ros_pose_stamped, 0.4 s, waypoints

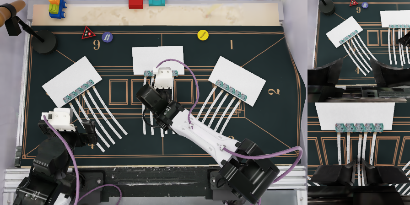R 334 -18 24, 60 -1 -80, -3 -100 0, 20. L 222 266 151, 79 -1 -62, -1 -100 1, 93. Camera 209 17 813, 12 -1 -99, -1 -100 1
right_pose: {position: {x: 0.3340, y: -0.0180, z: 0.0239}, orientation: {x: 0.948, y: -0.013, z: 0.318, w: 0.003}}
right_gripper: {position: 0.0205}
left_pose: {position: {x: 0.2219, y: 0.2662, z: 0.1511}, orientation: {x: 0.899, y: -0.003, z: 0.438, w: 0.006}}
left_gripper: {position: 0.0931}

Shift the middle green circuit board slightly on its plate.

right_pose: {position: {x: 0.3377, y: -0.0278, z: 0.0689}, orientation: {x: 0.941, y: -0.006, z: 0.338, w: -0.018}}
right_gripper: {position: 0.0202}
left_pose: {position: {x: 0.2219, y: 0.2663, z: 0.1509}, orientation: {x: 0.899, y: -0.003, z: 0.438, w: 0.005}}
